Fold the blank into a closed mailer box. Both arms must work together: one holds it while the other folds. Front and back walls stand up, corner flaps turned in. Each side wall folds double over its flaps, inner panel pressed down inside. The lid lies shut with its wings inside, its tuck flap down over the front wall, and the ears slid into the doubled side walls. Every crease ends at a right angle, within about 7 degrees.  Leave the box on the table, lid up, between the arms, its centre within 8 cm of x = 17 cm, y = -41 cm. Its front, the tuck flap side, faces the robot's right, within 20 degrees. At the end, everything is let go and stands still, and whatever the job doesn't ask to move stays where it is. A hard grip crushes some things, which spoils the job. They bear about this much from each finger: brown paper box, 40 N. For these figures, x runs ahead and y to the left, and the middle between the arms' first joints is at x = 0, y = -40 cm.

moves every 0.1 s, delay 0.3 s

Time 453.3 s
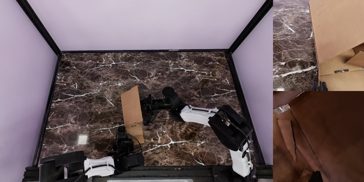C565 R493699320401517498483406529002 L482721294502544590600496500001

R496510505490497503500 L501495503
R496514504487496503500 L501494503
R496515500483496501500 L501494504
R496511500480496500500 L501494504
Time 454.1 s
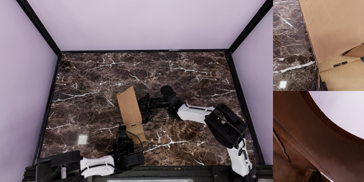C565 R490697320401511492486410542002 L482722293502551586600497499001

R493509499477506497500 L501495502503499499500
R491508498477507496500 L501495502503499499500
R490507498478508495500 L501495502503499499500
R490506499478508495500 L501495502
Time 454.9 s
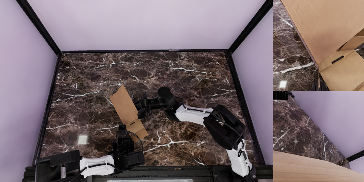C565 R486698318401514494487433573002 L482721293502550586600497499001

R499499503498503499500
R499499503
R499498502
R499497501
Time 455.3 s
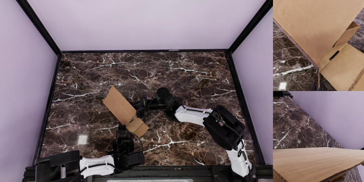C565 R486699319401515496487437577002 L482721294502549587600497500001

R499496500
R499496499
R499496500
R499496500
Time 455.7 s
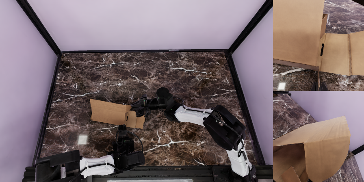C565 R486699320401516498488438578002 L482720294502548587600496500001

R500498500
hold
hold
hold
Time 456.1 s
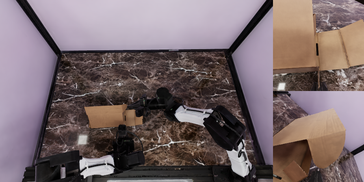C565 R486698320401516498489438578002 L482720294502548587600496500001

hold
R511499500
R523498500
R533497500
R540498499
R536505502491503496500
R529512499481508492500
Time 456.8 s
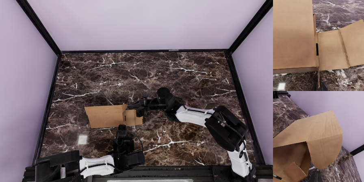C565 R489696319401516498489438578002 L482720294502548587600496500001

R523518496472511488500 L500502500498500500500
R522524495465514484500 L500502500496500501500
R522529496462517482500 L500503500495500501500
R524534497460518481500 L500503500494500501500
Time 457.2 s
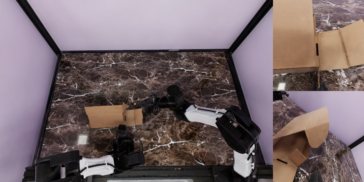C565 R498694321402519503492446584002 L482720294502548587600496500001

R525538497458519480500 L500503500493500502500
R526540496458519479500 L500504500493500502500
R517538496454524484500 L500504500493500502500
R508532498452529489500 L499505499493500502500
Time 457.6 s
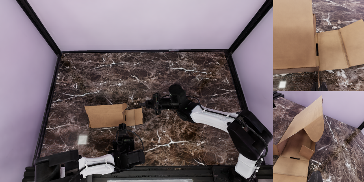C565 R503695320406533509500475597002 L482720294501551586600497500001

R498525500452534494500 L499505498492501502500
R492520500452536497500 L499505499492501502500
R490517502452538499500 L499505499492501502500
R491518505452539500500 L500505499492501502500
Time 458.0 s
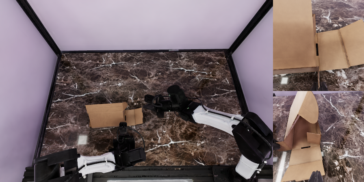C565 R506703319414549512522515596002 L483721295500555583600498501001

R492521506451540499500 L500505498492501502500
R492525505451539498500 L500505498492501502500
R492530503450539497500 L500504498494501502500
R493537501449539496500 L500504498495501502500
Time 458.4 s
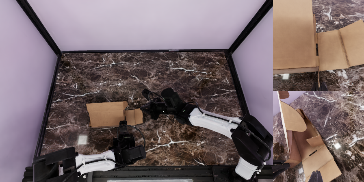C565 R502702318418554519550551570002 L483721295499560580600499501001

R495542500448539496500 L500504497496501502500
R495543499448539495500 L499504497497501501500
R492544499461529495500 L499504497497501501500
R489545498474519495500 L499504498
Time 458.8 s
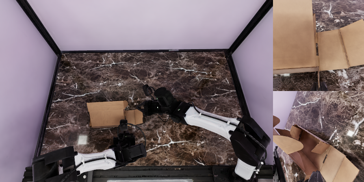C565 R497702319423561520564573522002 L483721295499562579600500501001

R486547497485510494500 L499504498
R484547497490506494500 L499504498
R489539499494503495500 L499503498
R496531500496502495500 L499503498
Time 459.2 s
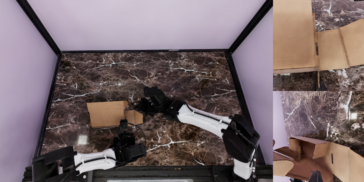C565 R492707319428567518565574486002 L483721295499563578600500501001

R502525501497502496500 L499503499
R503523502498502496500 L499502499
R503523502498501496500 L499502499
R503523502499501496500 L499502499
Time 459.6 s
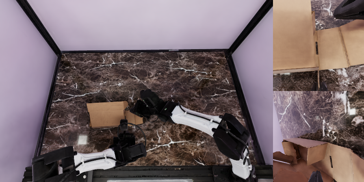C565 R489711318429568517566573482002 L483722295499563577600500501001

R502522501499501496500 L499502499
R502516501499500497500
R501507501
hold
